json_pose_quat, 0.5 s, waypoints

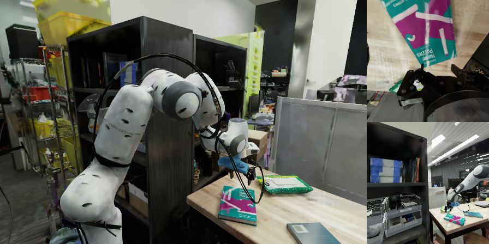R 564 -328 66, 24 -7 -97, 29 96 1, 87. Camera -369 -431 580, 89 40 -23, 41 -91 0
{"arm": {"position": [0.564, -0.328, 0.066], "rotation": [0.125, 0.144, 0.982, -0.015], "gripper": 0.087}}

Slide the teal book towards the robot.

{"arm": {"position": [0.616, -0.298, 0.050], "rotation": [0.073, -0.065, 0.995, 0.006], "gripper": 0.088}}
